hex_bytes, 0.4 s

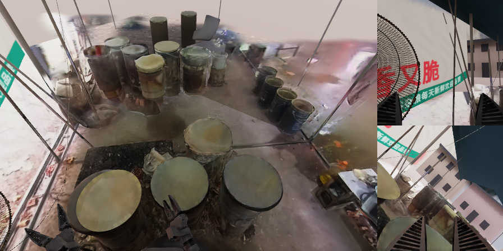R -107 1056 419, -49 -5 87, 63 -72 31, 43. L -628 858 261, -77 -15 63, 63 2 78, 119. Camera 1160, 1 71 70, 100 -2 0

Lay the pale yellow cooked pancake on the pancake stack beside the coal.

8FC5778DD8E398A5ACA3A7FF8127FB7F87FB802034
